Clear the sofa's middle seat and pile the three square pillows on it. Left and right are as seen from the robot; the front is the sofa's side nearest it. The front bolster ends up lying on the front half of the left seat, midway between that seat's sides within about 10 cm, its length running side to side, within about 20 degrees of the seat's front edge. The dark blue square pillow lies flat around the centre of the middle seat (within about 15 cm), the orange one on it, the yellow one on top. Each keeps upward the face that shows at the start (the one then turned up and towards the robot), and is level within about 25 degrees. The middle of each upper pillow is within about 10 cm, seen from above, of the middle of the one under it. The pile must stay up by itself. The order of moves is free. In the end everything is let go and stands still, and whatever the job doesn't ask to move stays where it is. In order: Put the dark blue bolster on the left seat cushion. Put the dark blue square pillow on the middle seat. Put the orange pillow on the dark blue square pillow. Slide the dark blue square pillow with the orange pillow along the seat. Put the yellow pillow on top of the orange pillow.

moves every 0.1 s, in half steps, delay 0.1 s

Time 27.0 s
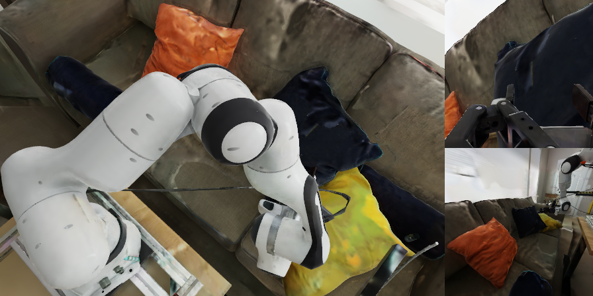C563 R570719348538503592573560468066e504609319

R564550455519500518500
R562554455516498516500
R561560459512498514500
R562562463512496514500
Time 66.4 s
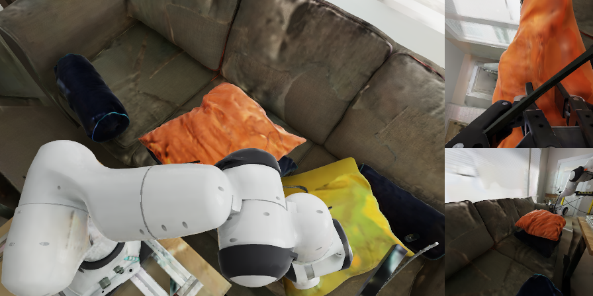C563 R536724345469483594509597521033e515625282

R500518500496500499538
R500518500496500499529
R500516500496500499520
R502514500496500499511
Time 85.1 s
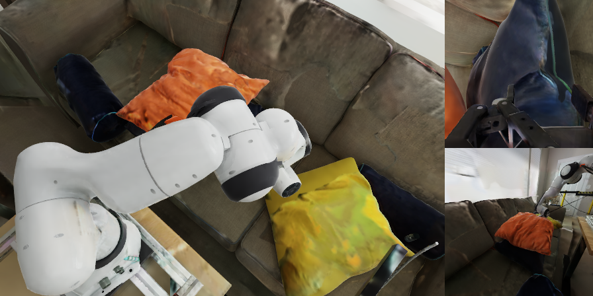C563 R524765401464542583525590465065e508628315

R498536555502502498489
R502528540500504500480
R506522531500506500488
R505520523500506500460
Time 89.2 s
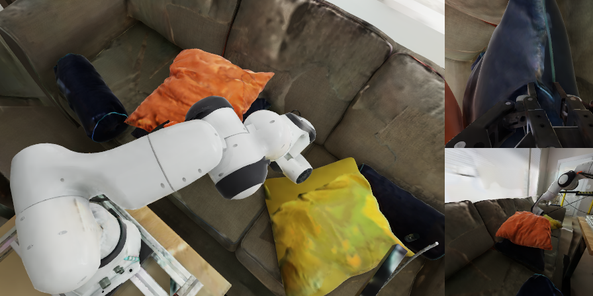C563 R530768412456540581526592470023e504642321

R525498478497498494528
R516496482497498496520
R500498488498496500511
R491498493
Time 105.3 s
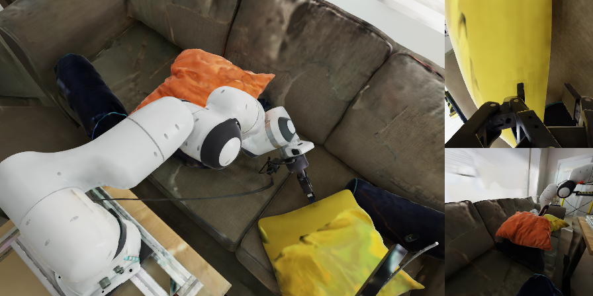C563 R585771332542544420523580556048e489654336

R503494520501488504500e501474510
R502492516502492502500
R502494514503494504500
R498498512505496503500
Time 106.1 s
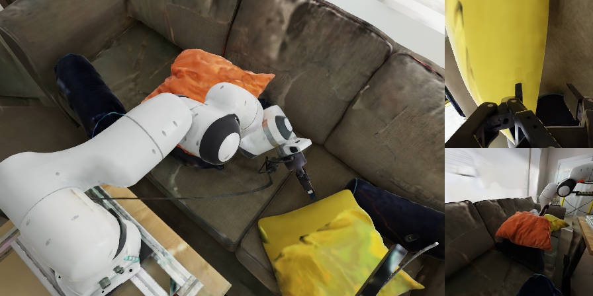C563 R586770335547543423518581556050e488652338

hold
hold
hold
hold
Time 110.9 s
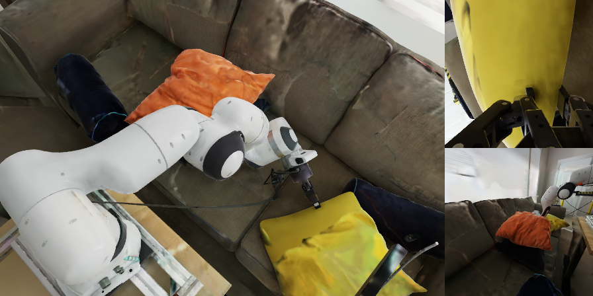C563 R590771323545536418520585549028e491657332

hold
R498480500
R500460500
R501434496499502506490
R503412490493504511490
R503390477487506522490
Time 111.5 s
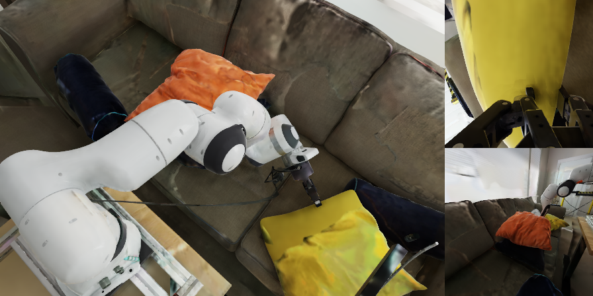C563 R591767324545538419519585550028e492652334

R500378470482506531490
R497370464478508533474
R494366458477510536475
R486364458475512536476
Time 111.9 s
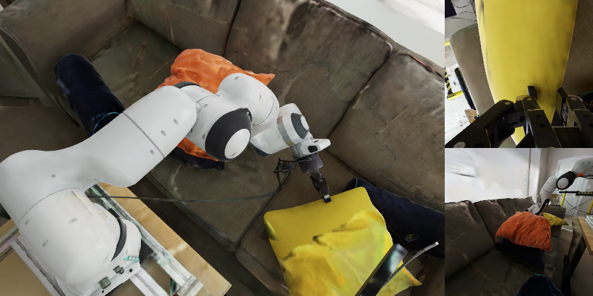C563 R593752324541538417507589545024e494639336

R478364461475512536477
R450366477477516523478
R426360490477520509481
R405362513476516499482
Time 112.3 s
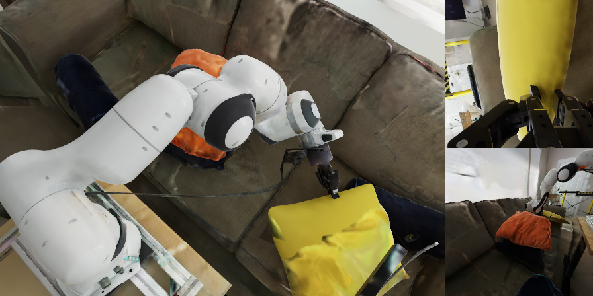C563 R592735322533537413496592538018e494626337

R392366533475508495483
R388372548477498493483
R386376554479492491490
R399386544481490491490
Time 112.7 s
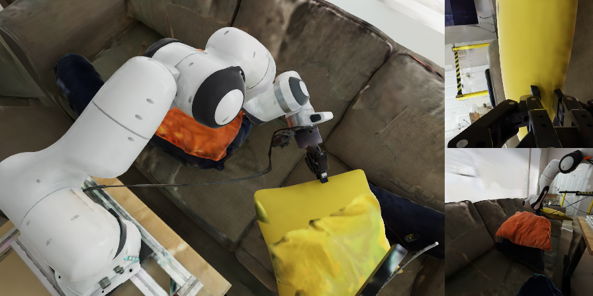C563 R579721331532533411495594533017e488614342

R414394534481490491490
R429400528482488488490
R439404525482486488490
R445406528482484486490
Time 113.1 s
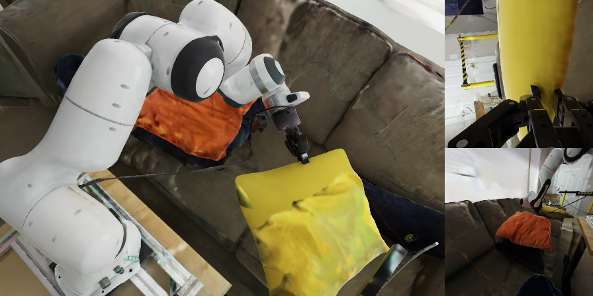C563 R565712342538530413493595530017e478603346

R446406532482482486490
R447406538484480484490
R445408540484480484490e442446504
R447408542486478484490e442448502
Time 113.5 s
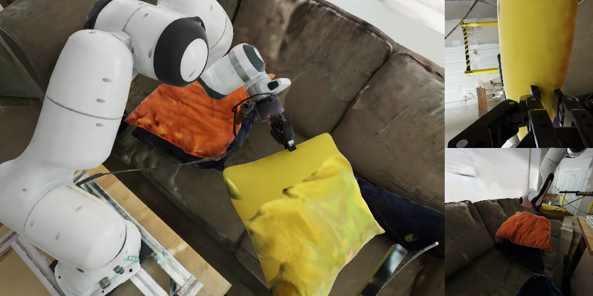C563 R555706349546528416490596527017e470596347

R447408542485478482490
R449408541485476482490
R451408541485476482490
R449412543485476482490
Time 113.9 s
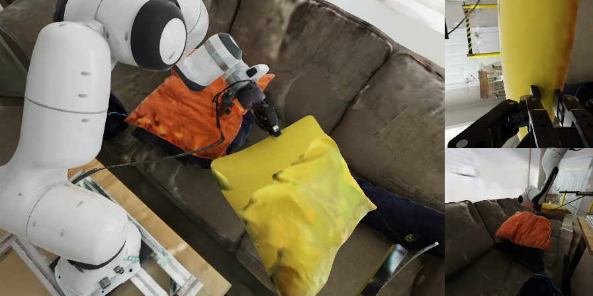C563 R544700358556526421488596524017e462589348

R450412545487476480490
R448414548487474480490
R448416548489474477490
R446416548489474477490
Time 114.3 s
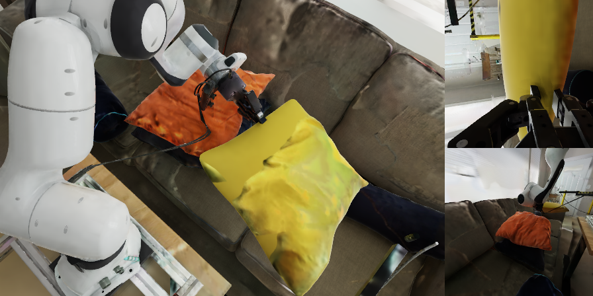C563 R533695367566524428487597520017e454584348

R446416550491474477490
R446418550491474477490
R447420552491472477490
R447420552493472477490
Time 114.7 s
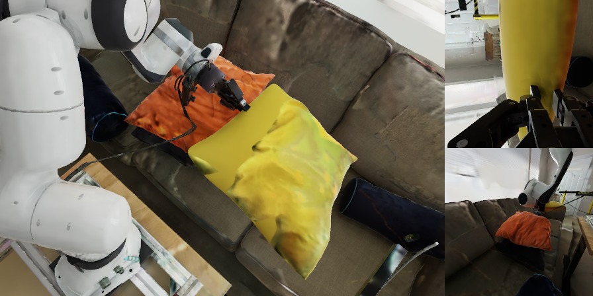C563 R522690375575521437486598516017e447581347

R445422552492472475490
R443424552494472475490
R443424552494472475490
R441428553494472475490
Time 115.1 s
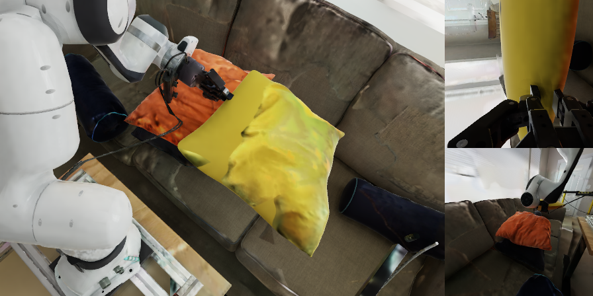C563 R510687382583518448487598513018e440578347

R439428553494472473490
R439430553496472472490
R437432553496472472490
R435434553498472472490
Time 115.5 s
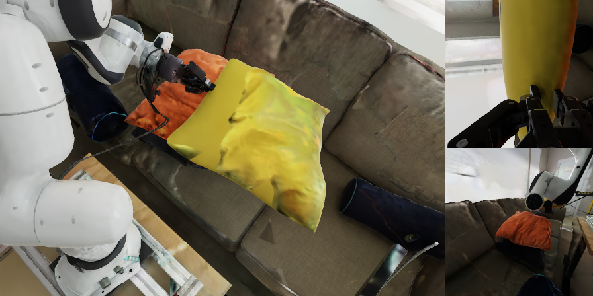C563 R496684390591514461489599508018e433577346

R433434554498472472490
R430438552500472472490
R429440552500472472490
R429444552500472472490
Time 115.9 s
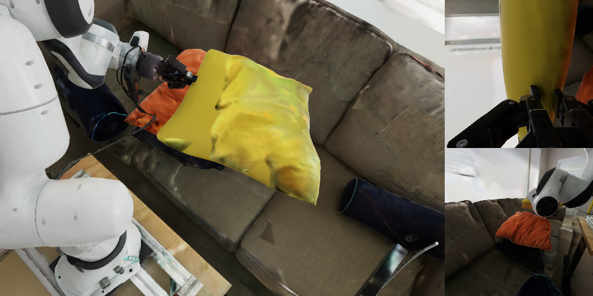C563 R484682395596510472491599505018e427577346

R426448551500472470490
R424452551500472470490
R422456549502474469490
R420462547502474469490
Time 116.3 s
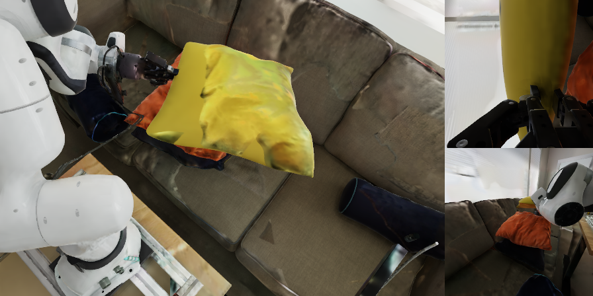C563 R471681400599506486495600502018e420577345

R418464548504474469490
R418466550504474469490
R414468548504476469490
R412472549504478469490e441550514
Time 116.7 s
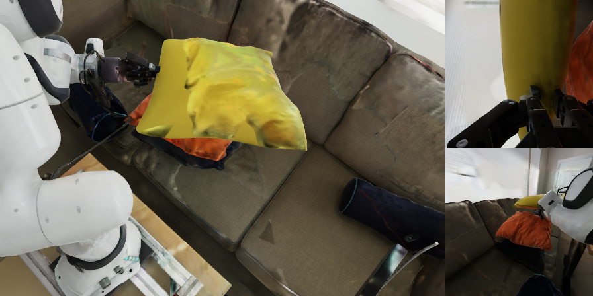C563 R457681403600500499500600499018e413580345

R416472546506480469490e443552514
R437470541506484471490
R449468541506486473490
R459468540507488475490
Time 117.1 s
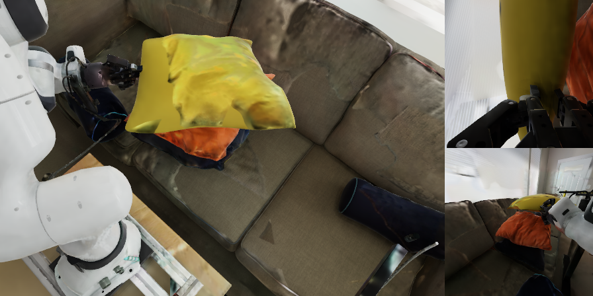C563 R445683405599495510505600497018e406584345

R465466539507490475490
R467464537507492477490
R468464535507494477490
R472464532507494479490
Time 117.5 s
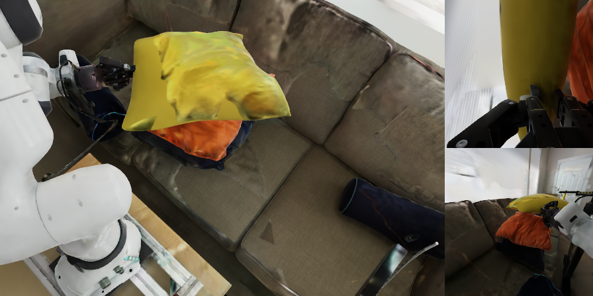C563 R439684407599492515508600497018e403586345

R474462532507494479490
R476462532507494479490
R476462532507496479490
R476462530505496479490
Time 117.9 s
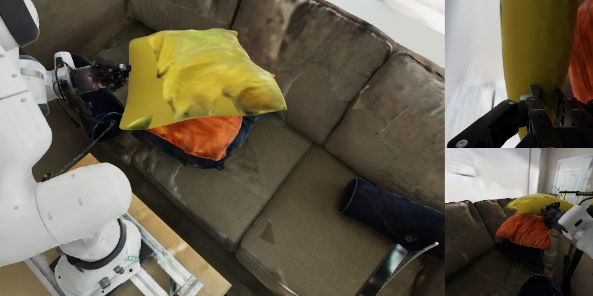C563 R436684408598491518510599498018e401588345

R482462529505498479490
R486462528505498481490
R492462527507498481490
R494460527508500483490
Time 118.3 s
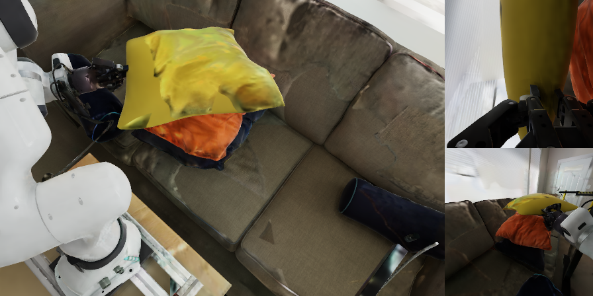C563 R434685408598489519511599498018e400589345

R494460527508500483490
R493460525508500483490
R497464521506500485490
R500472512504502487490
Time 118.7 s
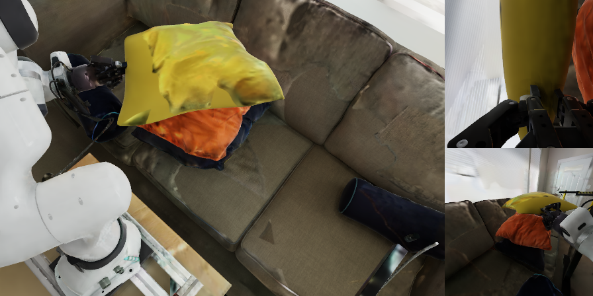C563 R433683410597486520514599499018e399590346

R505480503503504492490
R506488499501504494490
R506494497
R504498497
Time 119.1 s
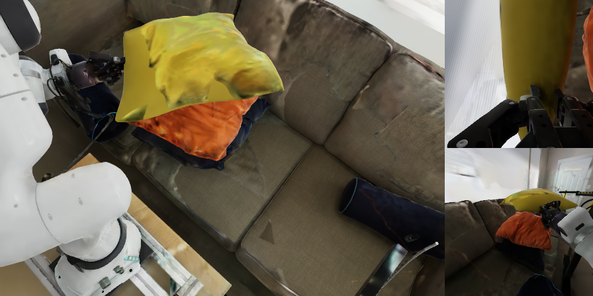C563 R433680412596481519519598501018e399591347

hold
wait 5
R500524498
R498550498502498502490
R497574496
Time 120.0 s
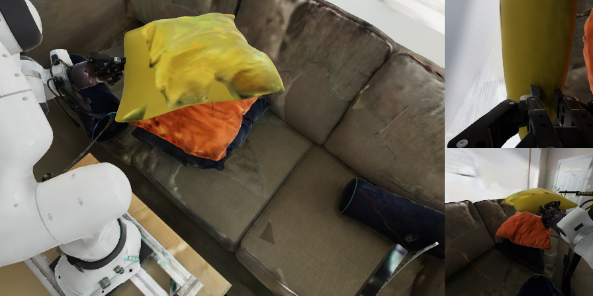C563 R433681411596481518519598500018e399593347

R496592499
R496576501506498503490
R494574503507498505490
R495566505509498505490
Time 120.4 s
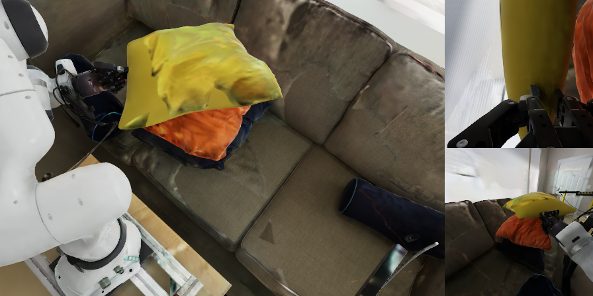C563 R433690410596480519520598499018e398599350

R495558507509498505490
R495556507509498505490
R495552505507498505490
R495546505507498505490
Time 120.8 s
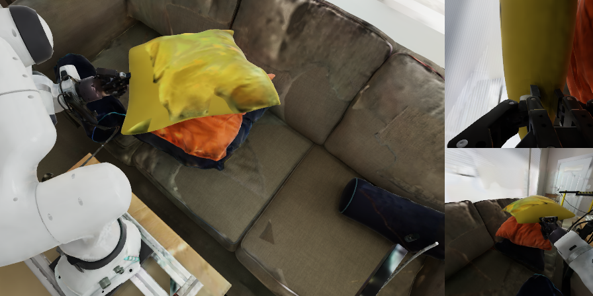C563 R433696410596480519520598499018e397604352

R497536505507498505490
R497534505507498505490
R497532505507498505490
R497534505507498505490
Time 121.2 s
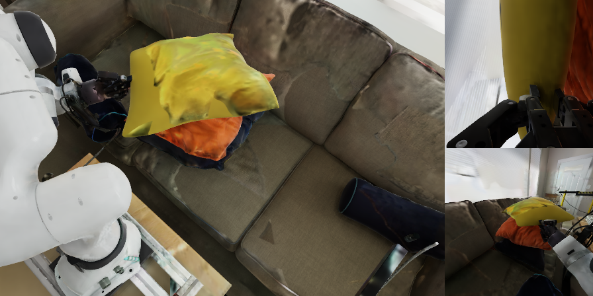C563 R433700410596481518520598499019e397608352

R497536505506498503490
R499534504506498503490
R498530502506496503490
R498522502506496503490
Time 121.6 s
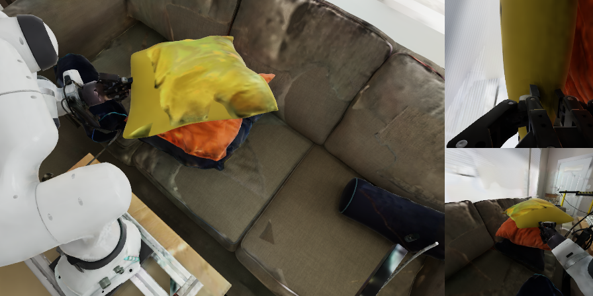C563 R433702410596481518520598499019e396610353

R499518504506496503540
R497514505507496505540
R497512505507498505540
R496514503507498505540
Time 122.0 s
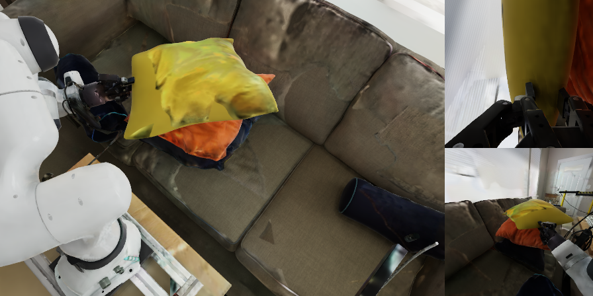C563 R433703410596480518520598500032e396611353

R496516503505498505540
R498516500503498504534
R500514498501500504525
R501510496500502502516
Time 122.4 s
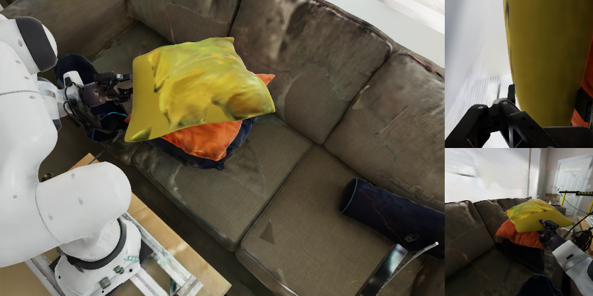C563 R432704411596481520519598503068e395611353

R501506496500502502507
R501504496
R503502495
R503502494
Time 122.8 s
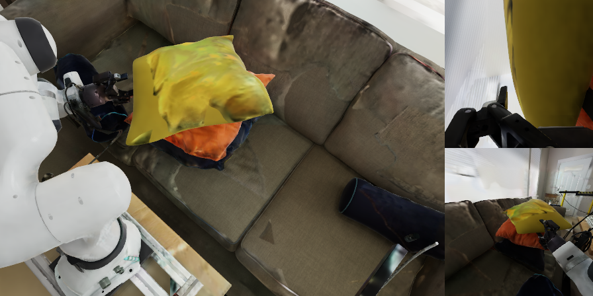C563 R432704411596481520519598503080e395612353

R503502495
R503502495
hold
hold
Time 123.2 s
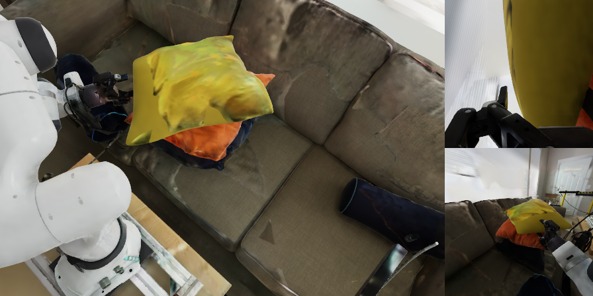C563 R432705411596481519518598503080e395612353

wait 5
R473508494
R444518490
R442518490
R423508486
R415494482
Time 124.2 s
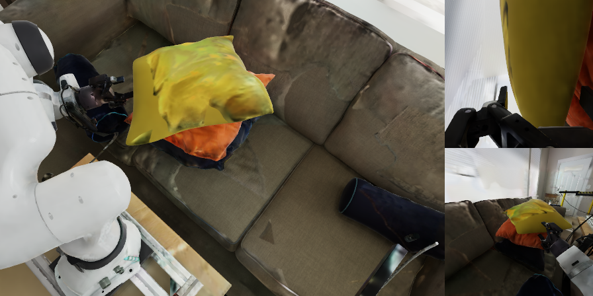C563 R427707410596483520517599503080e393613352

R431486485
R445440483497504496500
R461398483497506494500
R503366481498518502470
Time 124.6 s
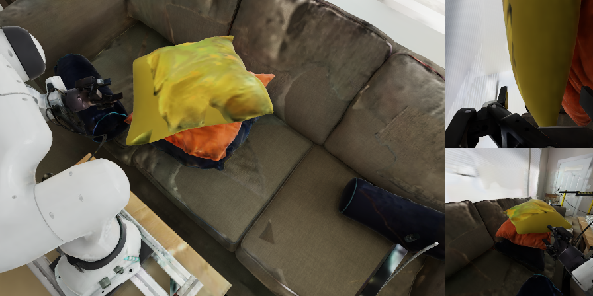C563 R418706408596483521516599505080e389613349

R539346478499530510470
R579344473500536516460
R574380478498528514460
R587388474498528516464
